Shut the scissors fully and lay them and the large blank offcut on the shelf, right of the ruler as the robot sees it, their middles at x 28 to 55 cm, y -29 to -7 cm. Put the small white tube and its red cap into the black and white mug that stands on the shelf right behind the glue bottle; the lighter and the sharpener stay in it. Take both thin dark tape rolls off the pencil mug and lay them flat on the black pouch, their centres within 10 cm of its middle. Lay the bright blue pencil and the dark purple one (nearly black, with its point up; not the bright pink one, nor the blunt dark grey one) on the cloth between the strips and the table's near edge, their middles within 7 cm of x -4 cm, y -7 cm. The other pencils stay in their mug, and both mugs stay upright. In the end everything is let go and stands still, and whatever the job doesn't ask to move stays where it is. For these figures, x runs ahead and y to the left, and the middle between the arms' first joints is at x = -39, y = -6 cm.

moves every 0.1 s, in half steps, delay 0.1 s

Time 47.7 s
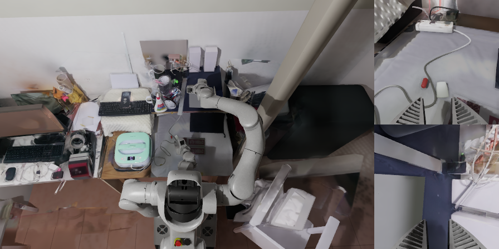C561 R524785495498563577495423563028e578709370 L485881429472565571593499538037e459804302

L506506508e497498529
L504506509503496501500
L503506507
L509506505
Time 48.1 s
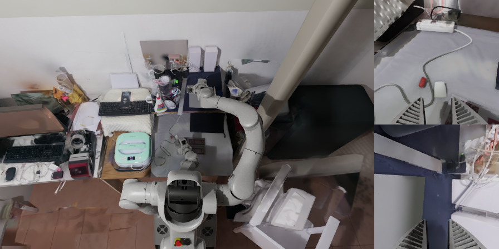C561 R524785495498563577495423563028e578709370 L486882430469564571592499540037e460804306

L507506506500496500500
L503504503
hold
hold
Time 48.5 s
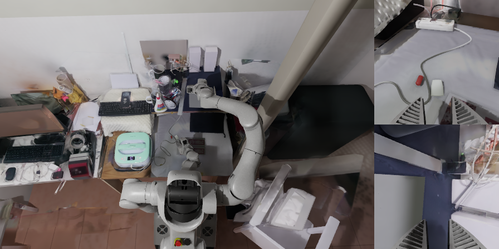C561 R524785495498563577495423563028e578709370 L487883430469564570591499542037e461803309

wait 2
L489510522500502500500
L481520543500504500500
L476528557500506500500
L475528565500506500500
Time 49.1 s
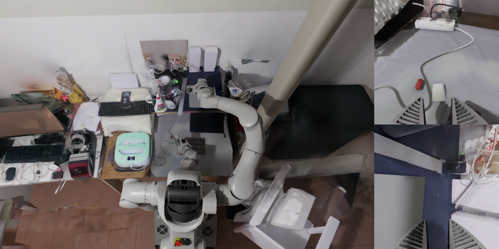C561 R524785495498563577495423563028e578709370 L484887436470564570592500540037e459803314

L481520549
L489512535503504501500e481494543
L494516528e479494539
L487518521
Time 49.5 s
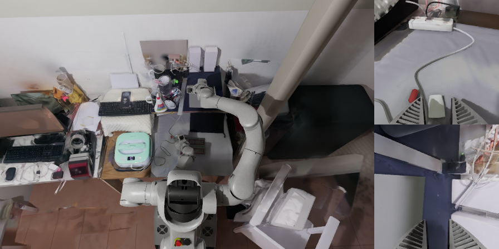C561 R524785495498563577495423563028e578709370 L481891444471564571593500538037e457801322

L495518513
L502516506
L503512503
L504508500
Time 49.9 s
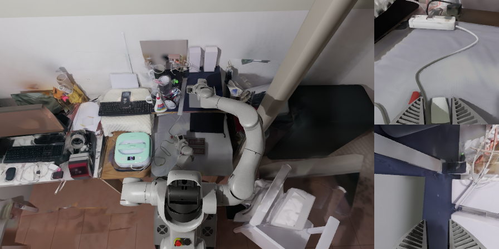C561 R524785495498563577495423563028e578709370 L480894445471563571593501538037e456800326

L503508501
L503506501499502498495e490500508
L504502500499502498495e490500506
L495498504500500500495
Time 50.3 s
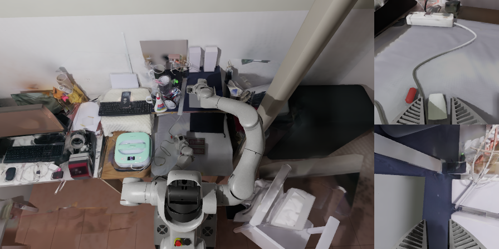C561 R524785495498563577495423563028e578709370 L481895445472564572593500537033e455800327

L498500501500500500495
L500500500500500500495
L502502499500500500495
L502502499500500500495
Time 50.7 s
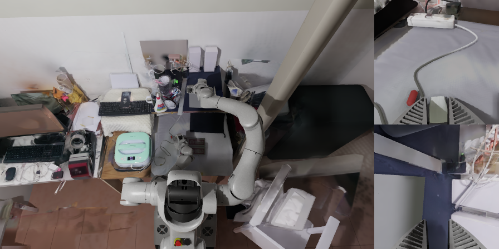C561 R524785495498563577495423563028e578709370 L480895445471564571593500537026e455800328

L502498499500500500495
L503498501500500500495
L500500500500500500495
L499502498500500500495
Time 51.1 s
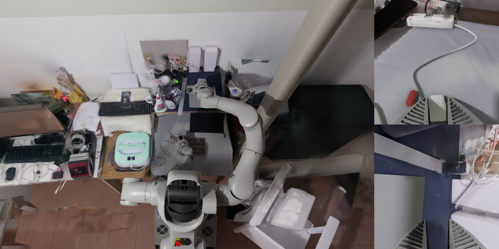C561 R524785495498563577495423563028e578709370 L480895445471564572593500537023e455800327

L502476490500500500509
L506452482
L509430470
L511418463
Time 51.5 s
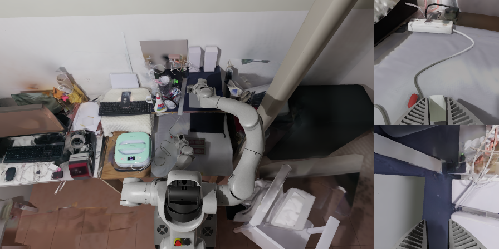C561 R524785495498563577495423563028e578709370 L482886443472564572593499537023e454802321

L509428468
L506446474
L500472485
L500492494e508502484
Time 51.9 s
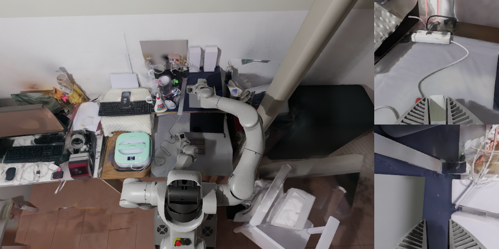C561 R524785495498563577495423563028e578709370 L484875438472564572593499537023e454804314

L497500497e509500490
L503502497
hold
hold
